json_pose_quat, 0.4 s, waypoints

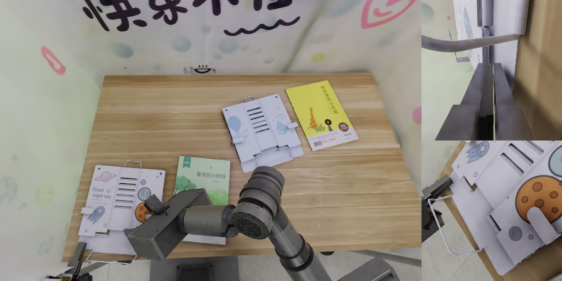R 335 88 103, 3 69 -72, 60 -59 -54, 79. L 271 266 14, 95 -8 -31, -31 2 -95, 0. Camera 331 -49 640, 35 -5 -94, -4 -100 4
{"right": {"position": [0.335, 0.088, 0.103], "rotation": [0.348, -0.883, -0.286, -0.130], "gripper": 0.079}, "left": {"position": [0.271, 0.266, 0.014], "rotation": [0.398, -0.550, 0.594, -0.432], "gripper": 0.000}}

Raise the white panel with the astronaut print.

{"right": {"position": [0.404, 0.070, 0.083], "rotation": [0.388, -0.918, -0.066, -0.049], "gripper": 0.080}, "left": {"position": [0.271, 0.265, 0.012], "rotation": [0.391, -0.553, 0.599, -0.428]}}
